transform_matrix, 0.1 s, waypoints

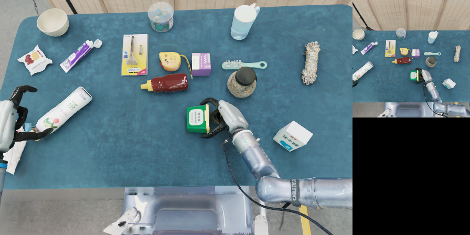R 380 -61 34, -1 93 -37, 100 0 -1, 102, tips -34 70 129, -42 160 127, -41 81 83, -51 85 62, -65 76 51. L 338 355 227, 55 -39 -74, 83 26 49, 90, tips -17 72 137, -10 152 144, 11 77 95, 23 85 78, 40 86 69. Camera 150 0 715, 33 4 -94, 1 -100 -4
right matrix: 0.003 1.000 -0.005 0.380 0.374 0.004 0.927 -0.061 0.927 -0.005 -0.374 0.034; gripper: 0.102; thumb: -0.034 0.070 0.129; index: -0.042 0.160 0.127; middle: -0.041 0.081 0.083; ring: -0.051 0.085 0.062; little: -0.065 0.076 0.051
left matrix: -0.004 0.832 0.554 0.338 0.885 0.261 -0.386 0.355 -0.466 0.489 -0.738 0.227; gripper: 0.090; thumb: -0.017 0.072 0.137; index: -0.010 0.152 0.144; middle: 0.011 0.077 0.095; ring: 0.023 0.085 0.078; little: 0.040 0.086 0.069

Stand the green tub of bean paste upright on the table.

right matrix: 0.002 1.000 -0.004 0.380 0.385 0.003 0.923 -0.062 0.923 -0.003 -0.385 0.034; gripper: 0.058; thumb: -0.032 0.080 0.125; index: -0.043 0.151 0.130
left matrix: -0.003 0.832 0.554 0.339 0.885 0.261 -0.386 0.354 -0.466 0.489 -0.737 0.227; gripper: 0.095; thumb: -0.017 0.073 0.136; index: -0.010 0.151 0.145
